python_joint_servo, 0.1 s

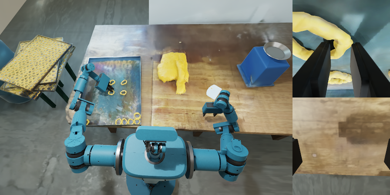R joints 148 -70 60 112 69 -142 -116, 378 -422 86, 0 -1 -100, 3 -100 1, 72. L joints -146 -72 120 -51 -68 95 -97, 616 374 24, -7 -55 -83, 99 -13 0, 17. Camera -148 23 1215, 50 3 -86, 4 -100 -1
right.servo_j([2.588, -1.228, 1.048, 1.957, 1.211, -2.484, -2.032])
right.gripper.move(0.072)
left.servo_j([-2.541, -1.257, 2.096, -0.886, -1.195, 1.664, -1.691])
left.gripper.move(0.017)

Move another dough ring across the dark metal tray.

left.servo_j([-2.554, -1.246, 2.093, -0.921, -1.205, 1.696, -1.720])
